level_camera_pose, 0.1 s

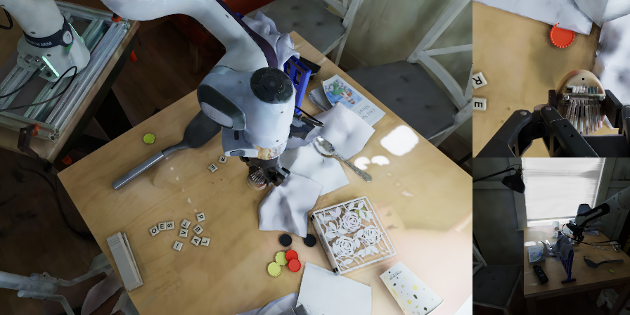R 63 744 323, 2 100 -2, 76 -3 -64, 52. Camera 820, 0 89 45, 100 0 0
R516686331502600498576497436052

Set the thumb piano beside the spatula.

R514685333500600500577500436012
